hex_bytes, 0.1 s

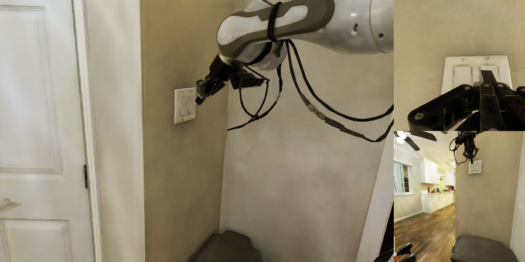R 14 123 829, -48 78 41, -65 0 -76, 0. Camera 663, 1 27 96, 100 -2 0

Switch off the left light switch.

8238378A2800800800FEE
